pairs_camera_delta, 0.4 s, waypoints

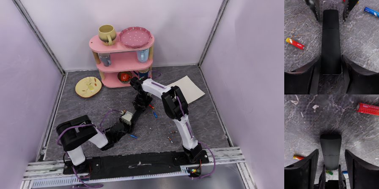R -15 99 1023, 0 58 82, 86 42 -30, 51. L -68 174 976, 48 -49 73, 86 41 -29, 38. Camera 925, -1 -57 -82

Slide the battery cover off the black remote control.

R: position x=+0 y=+4 z=+6 rotation rx=-0.2 ry=-0.3 rz=+0.1 grip=+1 | L: position x=-2 y=+3 z=+2 rotation rx=-1.1 ry=-0.5 rz=+0.3 grip=-38
